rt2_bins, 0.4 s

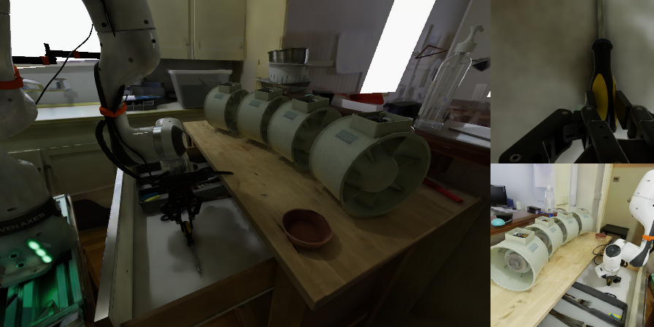R 330 -114 -163, -12 -43 -90, -97 26 1, 25. Camera 141 -597 321, 60 66 -45, 75 -66 3

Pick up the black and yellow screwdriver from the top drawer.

0 127 127 130 128 128 128 255
